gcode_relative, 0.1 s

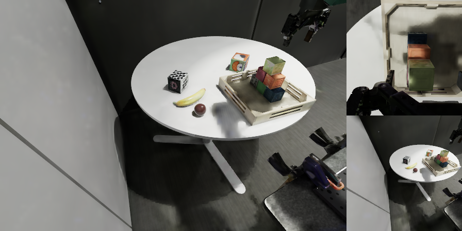R 510 -115 251, -1 0 -100, 17 98 -1, 85. Camera 146 532 534, 65 -26 -71, -43 -90 -7

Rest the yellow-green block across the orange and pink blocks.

M2
